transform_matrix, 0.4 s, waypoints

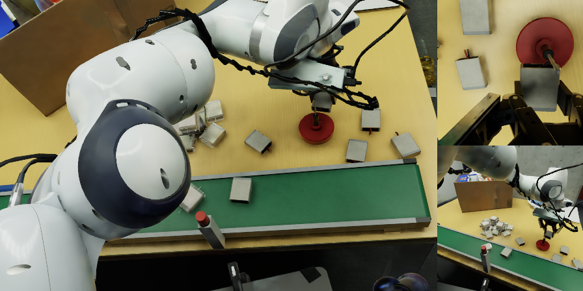R 686 -313 78, -4 -10 -99, 37 92 -11, 41. Camera 109 -225 871, 53 16 -84, -6 -97 -22
matrix: -0.926 0.374 -0.039 0.686 0.376 0.921 -0.104 -0.313 -0.003 -0.111 -0.994 0.078; gripper: 0.041

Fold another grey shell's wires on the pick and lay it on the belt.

matrix: -0.924 0.379 -0.042 0.679 0.382 0.919 -0.095 -0.312 0.002 -0.104 -0.995 0.085; gripper: 0.001
